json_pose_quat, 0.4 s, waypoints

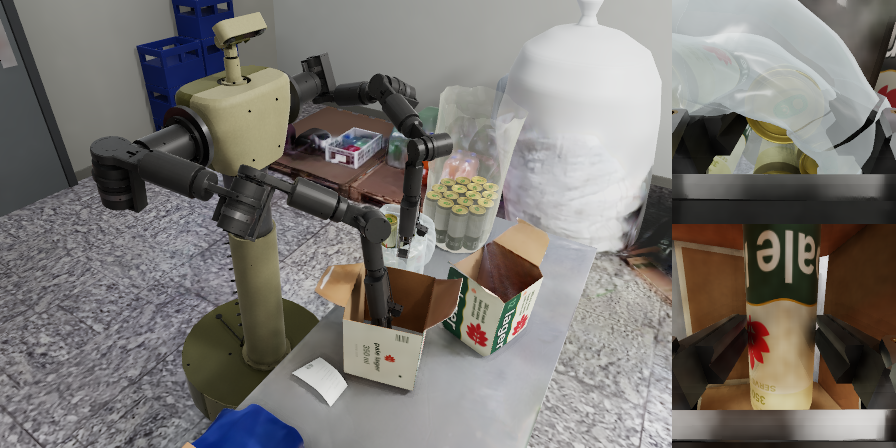R 593 -161 69, 28 -15 -95, 30 -93 23, 56. L 503 102 139, 0 0 -100, 30 -95 0, 55. Camera 935 -886 982, -46 68 -56, 83 56 0
{"right": {"position": [0.593, -0.161, 0.069], "rotation": [0.098, 0.973, 0.165, 0.129], "gripper": 0.056}, "left": {"position": [0.503, 0.102, 0.139], "rotation": [0.002, -0.988, -0.153, 0.001], "gripper": 0.055}}

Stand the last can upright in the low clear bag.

{"right": {"position": [0.594, -0.161, 0.108], "rotation": [0.105, 0.971, 0.166, 0.137], "gripper": 0.041}, "left": {"position": [0.505, 0.102, 0.154], "rotation": [0.004, -0.987, -0.158, -0.002], "gripper": 0.070}}
